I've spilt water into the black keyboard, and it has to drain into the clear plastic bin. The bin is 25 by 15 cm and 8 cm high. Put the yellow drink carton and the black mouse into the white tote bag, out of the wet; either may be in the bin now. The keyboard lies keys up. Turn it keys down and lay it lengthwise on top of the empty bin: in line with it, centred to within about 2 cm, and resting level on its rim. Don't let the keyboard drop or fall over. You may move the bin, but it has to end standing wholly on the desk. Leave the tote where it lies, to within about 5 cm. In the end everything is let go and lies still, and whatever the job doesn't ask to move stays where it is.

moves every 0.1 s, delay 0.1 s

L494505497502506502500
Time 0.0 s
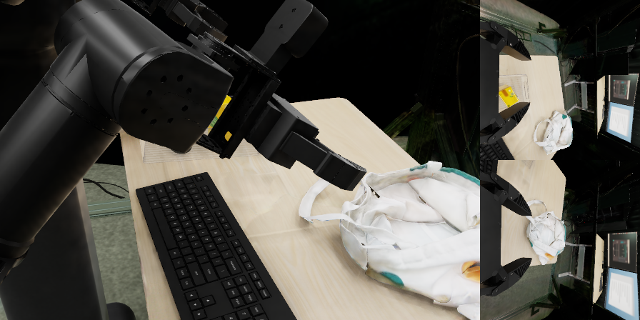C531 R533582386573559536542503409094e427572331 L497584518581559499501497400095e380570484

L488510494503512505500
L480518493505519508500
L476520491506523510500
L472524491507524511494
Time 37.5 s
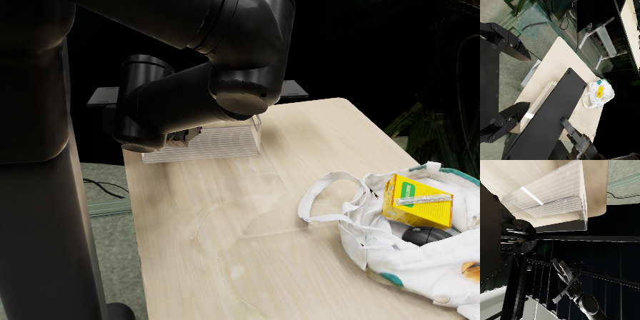C531 R479606493519519596498402520010e503545380 L483590546544579457430500429094e392496540

R503496502
R503495502
R502496502
R501497501
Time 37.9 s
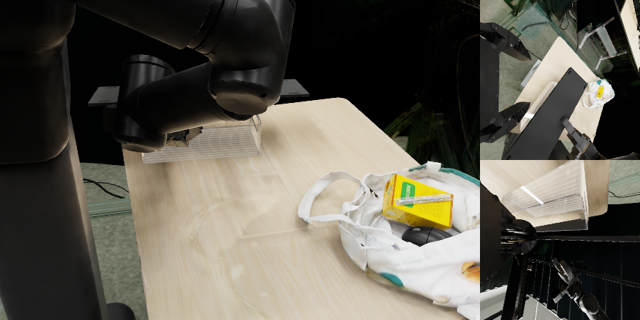C531 R479605493520518596498402519010e503545380 L483590546544579457430500429094e392496540

R501498501
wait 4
R498506499500498500491
R497512499
R498516498500498500491e494513490
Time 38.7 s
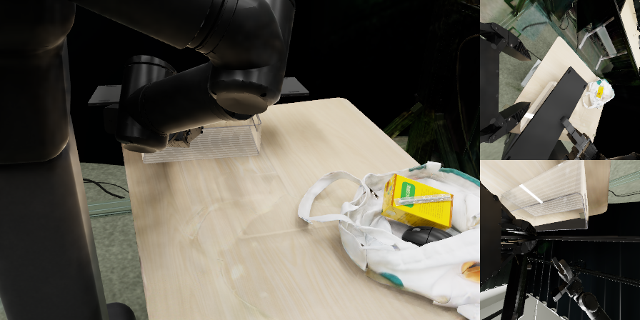C531 R479607493519518597497402518010e502546379 L483590546544579457430500429094e392496540

R497514498e493516486
R500514497
R501511498
R500506499
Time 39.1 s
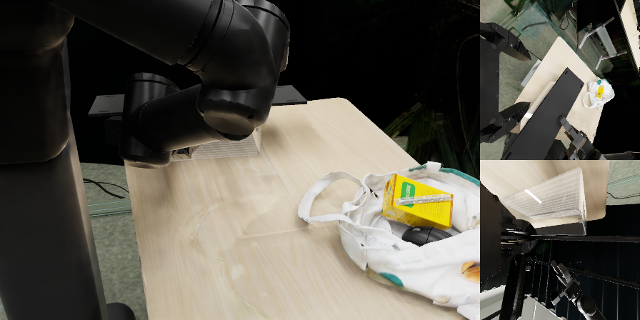C531 R479611493517517597497402518010e500550377 L483590546544579457430500429094e392496540

R499503500e497506493
R498502500e498505493
R500503498
R501502498
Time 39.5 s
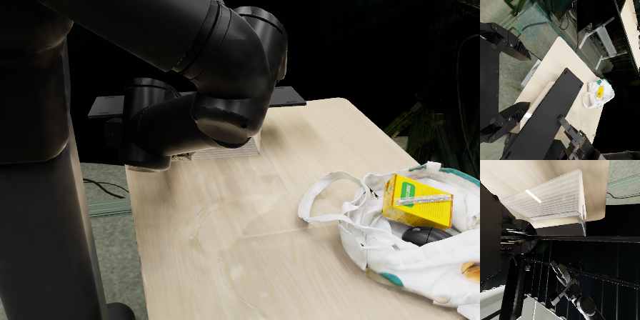C531 R478611493517517597497402518010e499551376 L483590546544579457430500429094e392496540

R500502499
R500502499
R500502499
R500502499
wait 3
R500501500492500499514
R500500500485500499513
R500495502483499498522
